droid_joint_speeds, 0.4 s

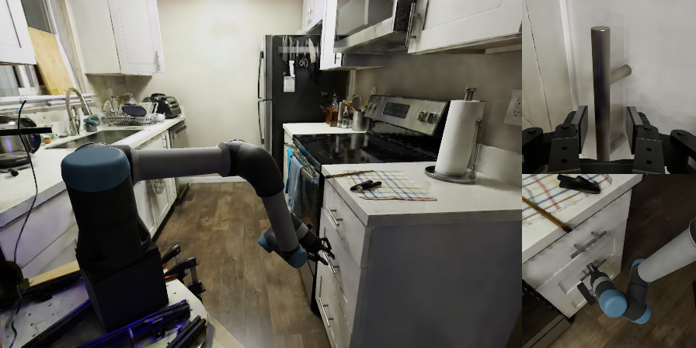R joints -192 6 64 -196 -126 -64, 729 -165 -354, 34 -67 -66, 49 -47 73, 32. Camera -123 -589 373, 68 65 -34, 69 -72 -1

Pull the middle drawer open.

[0.00, 0.00, 0.01, 0.00, 0.00, 0.00, 0.65]
